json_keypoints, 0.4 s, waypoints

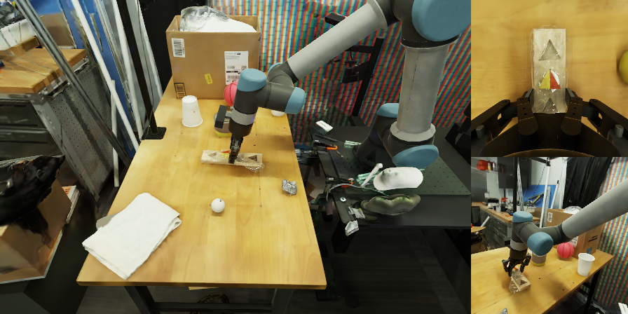R 571 124 31, 20 -2 -98, -6 -100 1, 49. Camera 530 811 627, 4 -75 -66, -100 -4 0
{"arm": {"points": [547.2, 126.7, 148.8, 573.2, 158.5, 30.9, 569.2, 90.0, 31.5]}}

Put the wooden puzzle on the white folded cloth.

{"arm": {"points": [645.5, 230.5, 192.4, 663.9, 251.5, 74.8, 674.2, 224.8, 75.1]}}
